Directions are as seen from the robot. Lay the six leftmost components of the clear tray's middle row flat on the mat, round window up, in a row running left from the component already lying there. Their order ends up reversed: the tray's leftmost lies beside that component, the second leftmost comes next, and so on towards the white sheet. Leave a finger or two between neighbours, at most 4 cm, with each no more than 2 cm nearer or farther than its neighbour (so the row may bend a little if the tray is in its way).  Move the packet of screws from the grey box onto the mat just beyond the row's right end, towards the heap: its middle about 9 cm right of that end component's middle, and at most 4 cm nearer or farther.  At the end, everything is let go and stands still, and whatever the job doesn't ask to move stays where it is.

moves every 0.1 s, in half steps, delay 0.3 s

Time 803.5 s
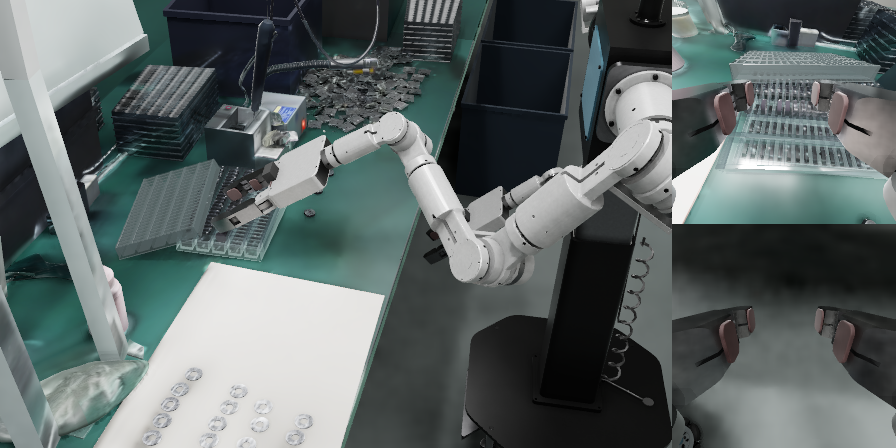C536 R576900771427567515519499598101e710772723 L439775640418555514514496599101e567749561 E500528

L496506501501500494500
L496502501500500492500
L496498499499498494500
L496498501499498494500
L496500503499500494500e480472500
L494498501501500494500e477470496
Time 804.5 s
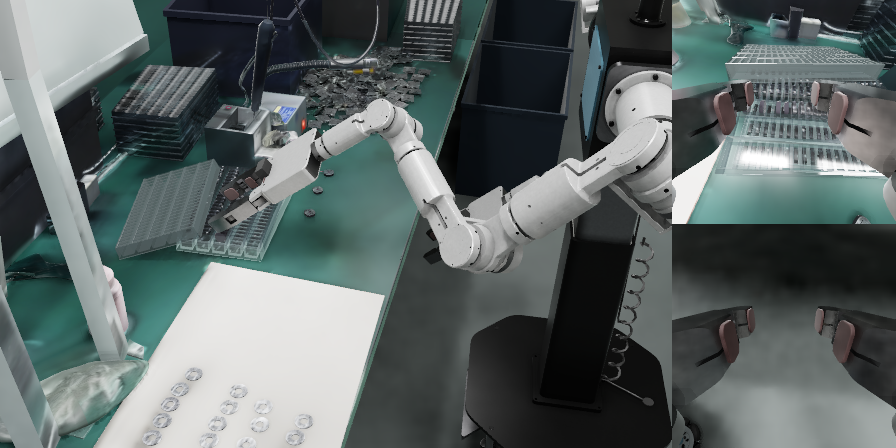C536 R576900771427567515519499598101e710772723 L437776641423563513515497599101e562742563 E500528

L498502500
hold
Le494496491
L502500500e494496489
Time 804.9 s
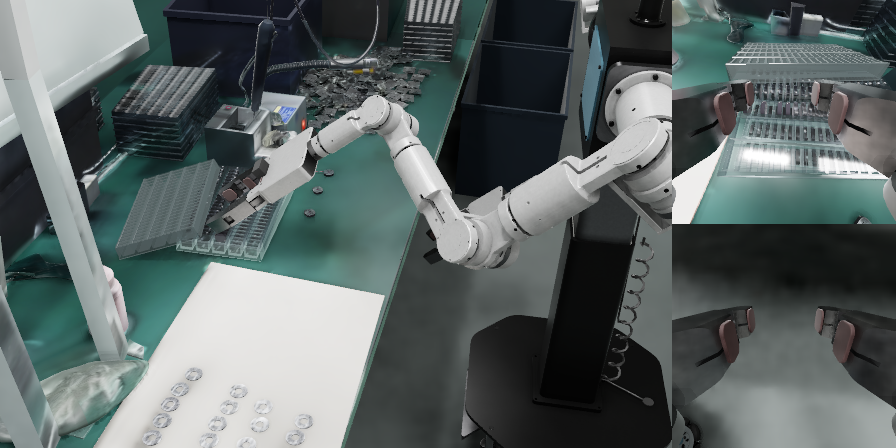C536 R576900771427567515519499598101e710772723 L436776641424563513514497599101e561740563 E500528

L502498498
hold
hold
hold
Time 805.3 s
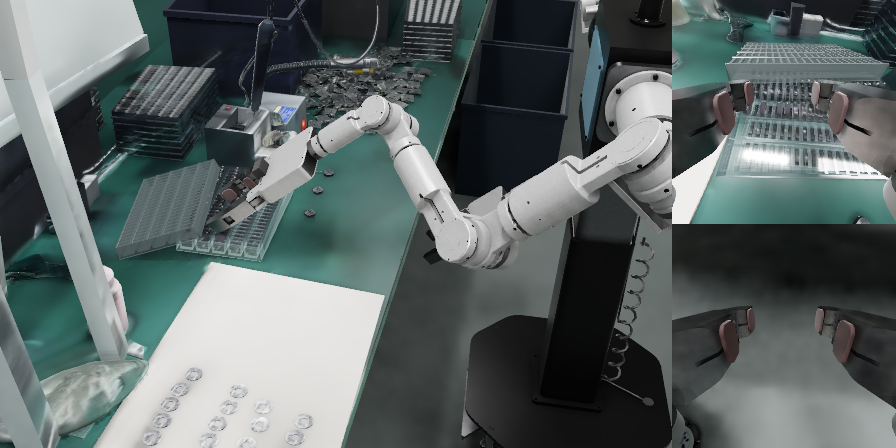C536 R576900771427567515519499598101e710772723 L436776641424564513514497599101e560739563 E500528

L498502500
hold
hold
L502500500
L502498500
hold
hold
L500502500
L498502500
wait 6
L500498500499500494500
L500498500498500488500
L498494500501500494500
L498494500
L498500500
L498504500
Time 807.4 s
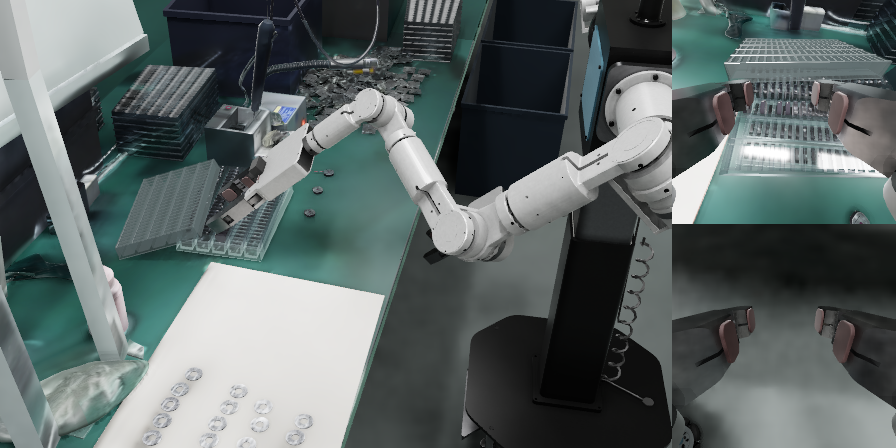C536 R576900771427567515519499598101e710772723 L436776641427567513514497599101e558736564 E500528

L498502500
Le493492495
L500498500499500496500e485476499
L500498498498500490500
L498496500499500494500
L498494502
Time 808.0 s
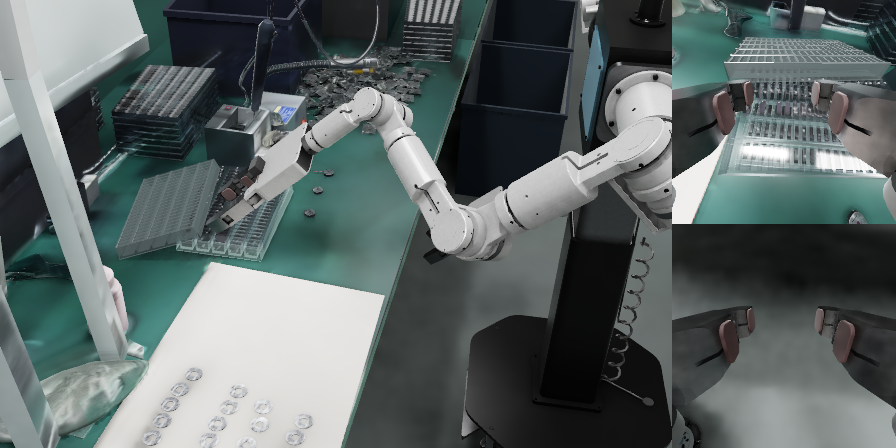C536 R576900771427567515519499598101e710772723 L436776641428568513514496599102e557734564 E500528

L498500500
L498502500
hold
hold
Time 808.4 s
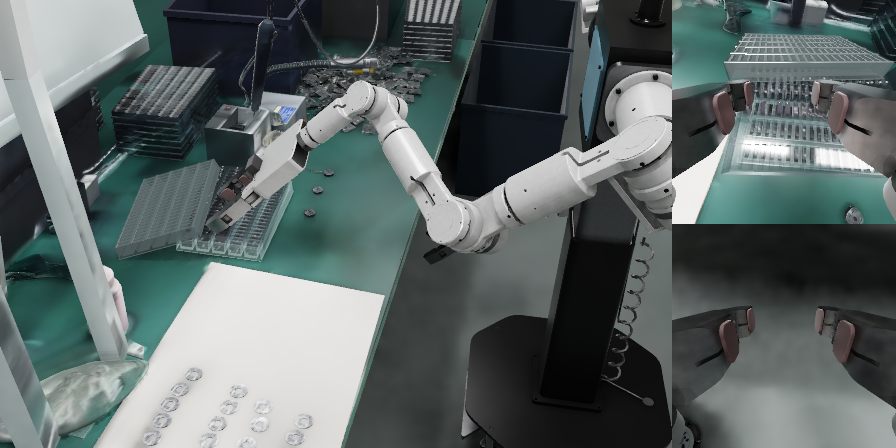C536 R576900771427567515519499598101e710772723 L436776641430570512514496599101e556731565 E500528

hold
L502498500500500498500
Le491486496
Le493488493
L498500498
L498502500
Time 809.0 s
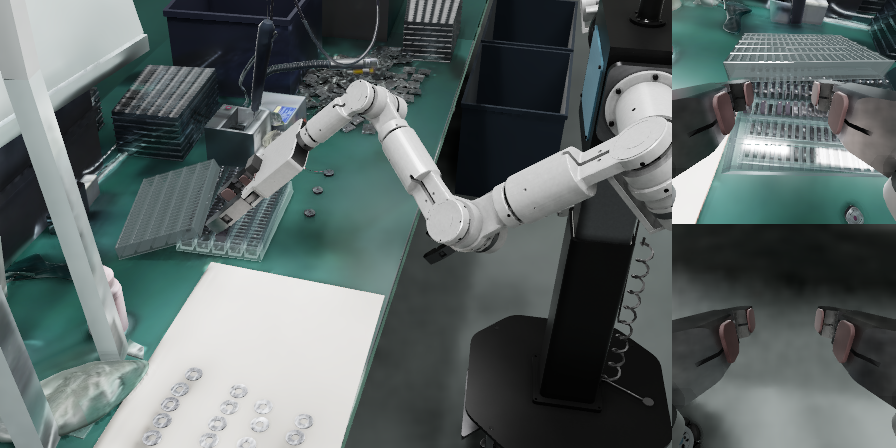C536 R576900771427567515519499598101e710772723 L436776641431571512514496599102e555731565 E500528

hold
hold
hold
hold
